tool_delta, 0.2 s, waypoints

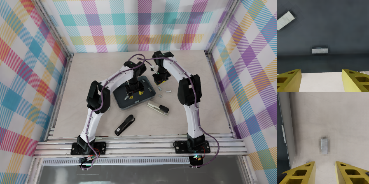R 140 879 580, 0 100 -1, 87 0 50, 23. L -27 873 480, 9 98 -16, 91 -2 41, 50. Camera 951, -1 87 50, 100 1 0

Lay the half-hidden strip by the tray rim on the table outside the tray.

R500500500500500500501 L499497506503500500501
